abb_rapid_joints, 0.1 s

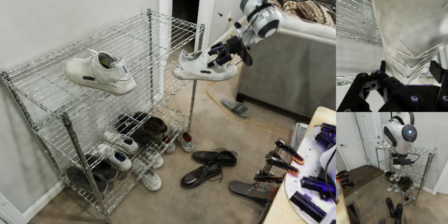R joints -37 35 7 -112 78 126 -135, 626 -176 105, 59 60 -54, -69 72 3, 79. Camera 200 664 647, 44 -58 -69, -78 -62 2
MoveAbsJ [-37.1,34.6,6.9,-111.9,78.1,125.7,-135.4], vmax, fine, tool0;
g_MoveTo 78.8;

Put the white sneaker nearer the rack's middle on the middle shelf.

MoveAbsJ [-38.2,39.8,6.7,-109.2,83.0,128.9,-140.4], vmax, fine, tool0;
g_MoveTo 38.2;
